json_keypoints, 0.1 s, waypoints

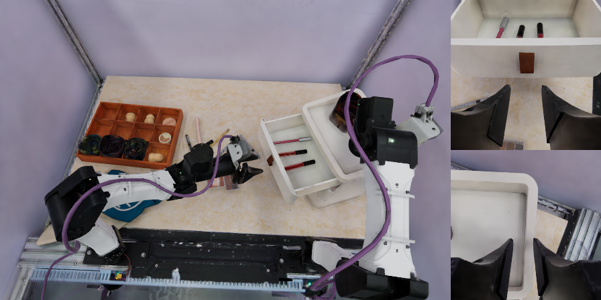R 220 -431 305, 29 -73 -61, -93 -36 -1, 27. L 244 -125 200, 31 -94 -9, -95 -32 0, 40. Camera -107 -40 894, 50 1 -87, 4 -100 1
{"right": {"points": [185.7, -343.3, 378.1, 242.2, -423.0, 304.7, 198.7, -439.9, 304.4]}, "left": {"points": [206.4, -11.8, 211.8, 215.5, -134.7, 200.5, 272.7, -115.7, 200.5]}}

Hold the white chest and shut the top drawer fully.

{"right": {"points": [183.9, -349.3, 378.7, 236.8, -435.1, 309.5, 192.8, -449.8, 309.6]}, "left": {"points": [206.2, -11.9, 212.2, 215.9, -134.7, 200.6, 272.8, -115.5, 200.3]}}
